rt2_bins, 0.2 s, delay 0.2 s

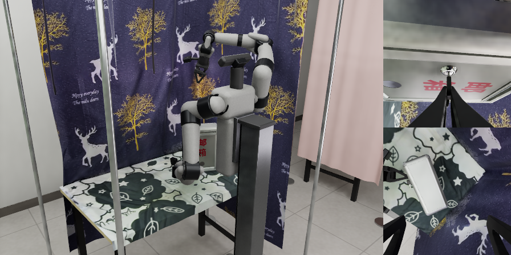R 397 -138 568, 30 1 -95, 64 -74 20, 89. L 336 -45 142, 53 -84 7, 6 12 99, 4. Camera -1025 1100 959, 72 -60 -34, -64 -77 0

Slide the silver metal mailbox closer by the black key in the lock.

0 128 128 128 128 128 128 2 131 140 128 129 129 123 255
